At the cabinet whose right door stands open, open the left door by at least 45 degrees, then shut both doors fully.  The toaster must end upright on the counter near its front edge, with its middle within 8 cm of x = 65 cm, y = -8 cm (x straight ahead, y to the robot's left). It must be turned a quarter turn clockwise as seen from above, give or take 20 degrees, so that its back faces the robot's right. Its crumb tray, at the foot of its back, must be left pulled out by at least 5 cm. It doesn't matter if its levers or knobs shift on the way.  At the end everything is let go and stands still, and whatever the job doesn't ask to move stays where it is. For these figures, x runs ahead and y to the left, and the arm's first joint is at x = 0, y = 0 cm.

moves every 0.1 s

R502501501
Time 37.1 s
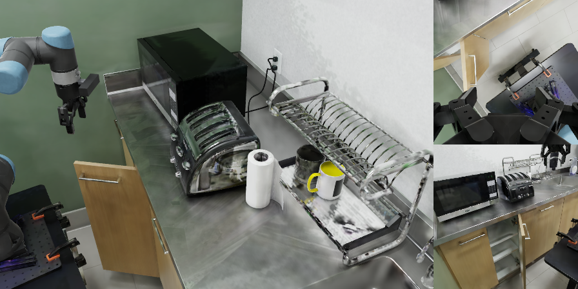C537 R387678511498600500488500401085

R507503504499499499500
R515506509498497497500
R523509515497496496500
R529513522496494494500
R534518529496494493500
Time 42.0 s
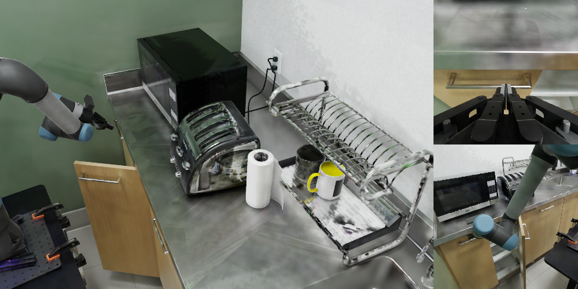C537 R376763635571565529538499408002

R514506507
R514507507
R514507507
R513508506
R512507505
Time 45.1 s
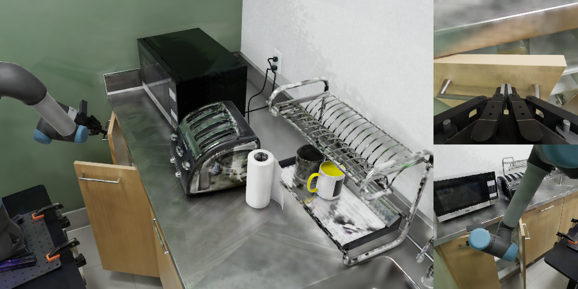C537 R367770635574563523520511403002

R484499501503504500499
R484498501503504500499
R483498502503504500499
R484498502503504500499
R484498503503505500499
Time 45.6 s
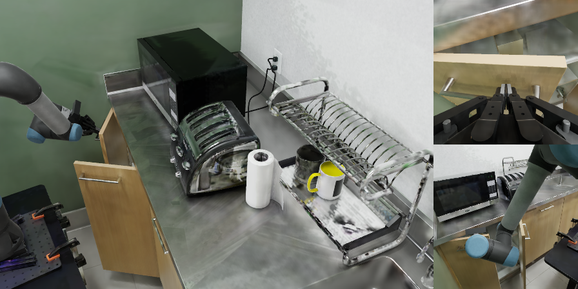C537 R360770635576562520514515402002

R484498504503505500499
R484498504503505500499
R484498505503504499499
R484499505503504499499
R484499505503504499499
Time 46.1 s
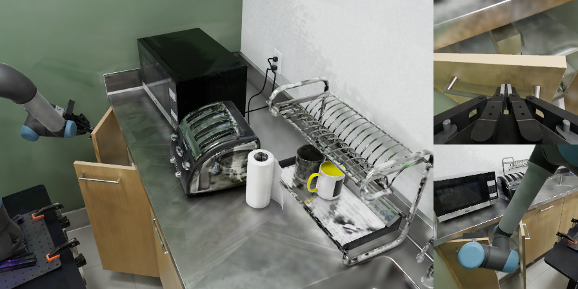C537 R353770636577561517506519402002

R485499505503505500499
R485499506503505500499
R485499507503504500499
R485499507503504499499
R486499506503504499499
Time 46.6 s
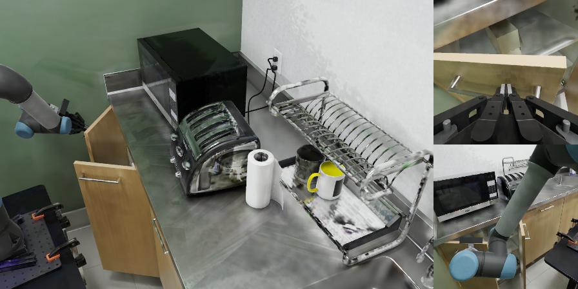C537 R346770638579560514500523403002

R488499506503504499499
R490499505502503499499
R491500506502503499499
R491500505
R491500505502502500499
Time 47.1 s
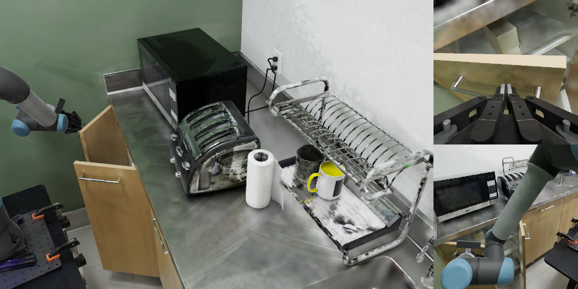C537 R342770640580558512495526404002

R492499504
R493499505501502500499
R494500504501502499499
R495500504
R495500503
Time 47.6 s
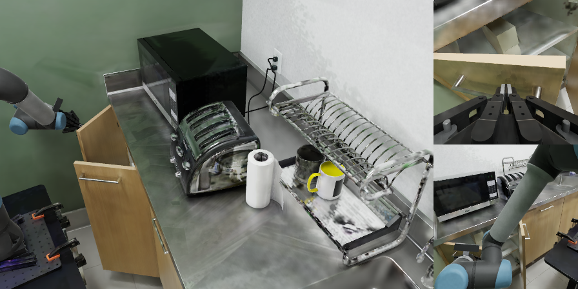C537 R340770641581557511493528404002

R495500504501501500499
R495500504
R496500503
R497499503501501500499
R497499503
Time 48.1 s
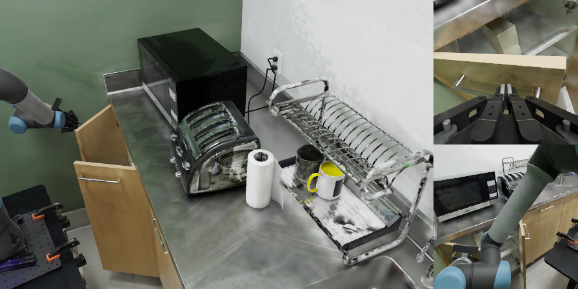C537 R338770642581557510491529405002

R497499503
R496500502500501500499
R496500503
R496500503501501499499
R497500503
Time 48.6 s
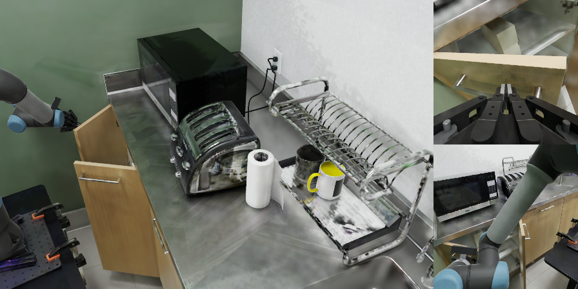C537 R337770643582557509490529405002

R497500502
R497500503501501500499
R497500503
R497499503
R497499502
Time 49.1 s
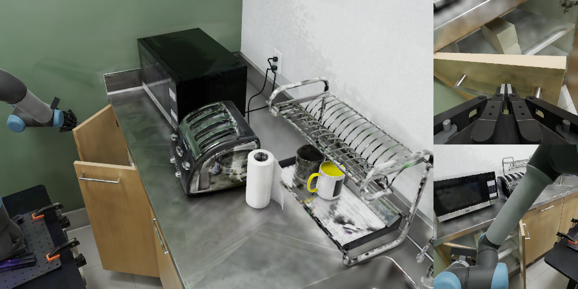C537 R336770643582556509489530405002

R498499502
R499499502
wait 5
R501500499
R503500498
R505500497
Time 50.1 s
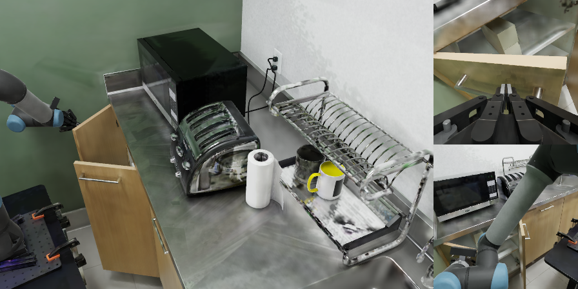C537 R336770644582556509489530405002

R505500497
R506499496499499501499
R507499496
R510498495498498501499
R511497495499497500499
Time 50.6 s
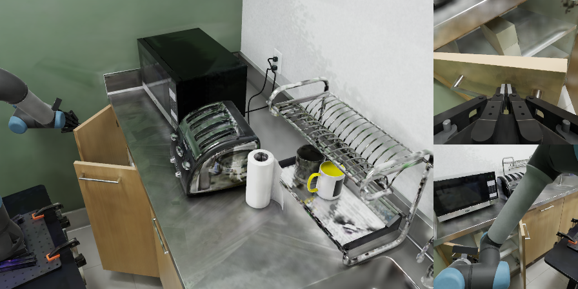C537 R339770642581557510491529405002

R514497493498496501499
R516497492498496501499
R517497492497496501499
R511496495499497501499
R512496496499497501499
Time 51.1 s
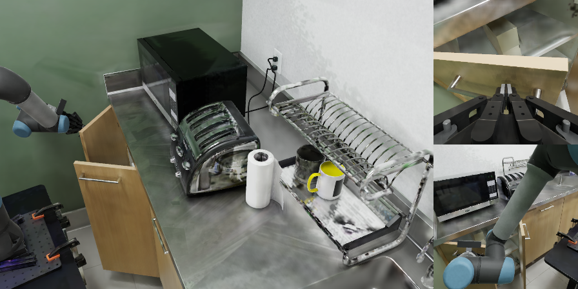C537 R344770640580559513497525403002

R514496495499497501499
R518497493497495501499
R517496494497495501499
R518496494497495501499
R518496495498496500499
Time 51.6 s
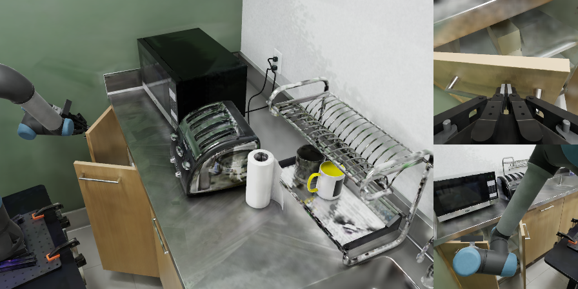C537 R350770638578561516504521402002

R513496496
R512496497499498500499
R514497496498497501499
R518497496497495501499
R518497496498495500499
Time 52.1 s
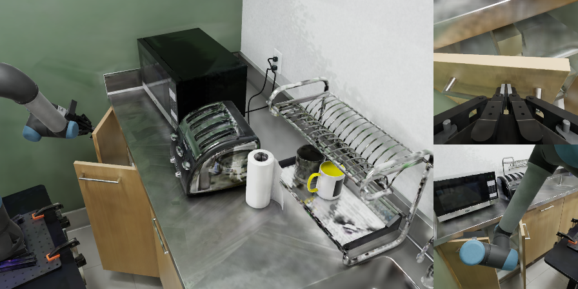C537 R356770636576562518510517402002

R518497497498495500499
R518497497498496500499
R519498497497496500499
R518497497497496500499
R519497498497495500499
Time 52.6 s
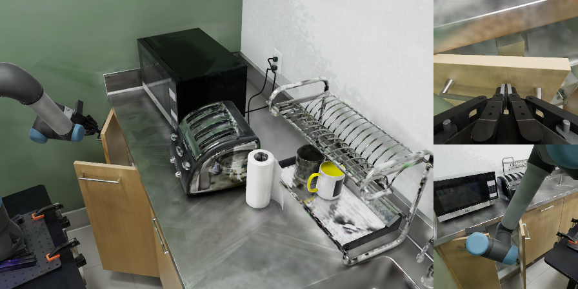C537 R364770636575563521517513402002

R518497499497495500499
R519497499498495499499
R518498499497496500499
R518499499497496500499
R518499500497496500499
